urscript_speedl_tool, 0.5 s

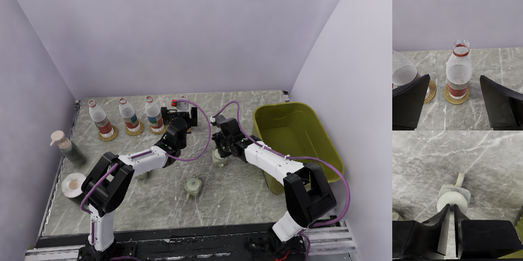R 101 853 490, -30 78 55, 88 0 48, 7. L -65 749 618, -1 4 100, 100 0 1, 84. Camera 955, 0 82 57, 100 0 0

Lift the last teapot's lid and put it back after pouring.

speedl(in_tool([-0.007, 0.001, 0.006, 0.00, -0.02, 0.01]), a=5) # right
rq_move(254) # right
speedl(in_tool([0.001, 0.001, 0.000, 0.00, 0.00, 0.00]), a=5) # left
rq_move(1) # left
